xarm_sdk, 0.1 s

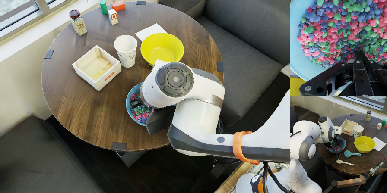R 496 135 46, 35 -9 -93, 26 97 0, 3. Camera 264 332 666, 35 -30 -89, -64 -77 0
arm.set_servo_cartesian([496.4, 134.7, 45.6, 179.9, 21.2, 165.1])
arm.set_gripper_position(32)

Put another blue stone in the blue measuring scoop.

arm.set_servo_cartesian([496.6, 135.0, 57.5, 179.9, 21.2, 165.1])
arm.set_gripper_position(0)
